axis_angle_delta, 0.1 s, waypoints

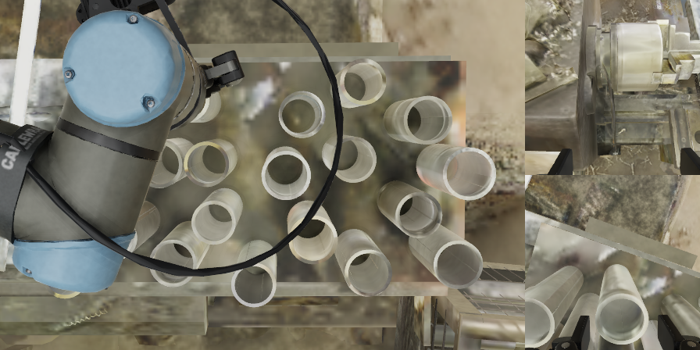R 731 -691 191, 0 -1 -100, 34 -94 1, 60. L 375 343 441, 48 -1 -88, -1 -100 0, 88. Camera 699 -793 1008, -7 2 -100, -1 -100 -2

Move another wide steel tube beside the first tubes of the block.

right position: -0.1 0.0 -0.4; rotation: 0.65 0.29 0.70 0.6
